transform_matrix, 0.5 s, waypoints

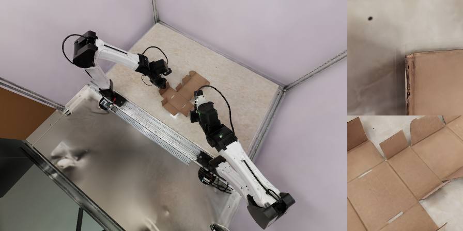R 180 -127 208, 53 59 -61, 74 -67 0, 0. L 245 138 50, 21 -28 -94, -12 -96 26, 14. Camera -81 -171 819, 24 17 -96, 57 -82 0
right matrix: 0.409 0.745 0.528 0.180 0.452 -0.667 0.591 -0.127 0.793 -0.003 -0.610 0.208; gripper: 0.000
left matrix: 0.971 -0.117 0.209 0.245 -0.055 -0.958 -0.283 0.138 0.233 0.263 -0.936 0.050; gripper: 0.014

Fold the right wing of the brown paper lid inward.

right matrix: 0.404 0.749 0.526 0.179 0.455 -0.663 0.595 -0.126 0.794 -0.001 -0.608 0.208
left matrix: 0.970 -0.124 0.209 0.245 -0.061 -0.956 -0.286 0.137 0.235 0.264 -0.935 0.051; gripper: 0.029
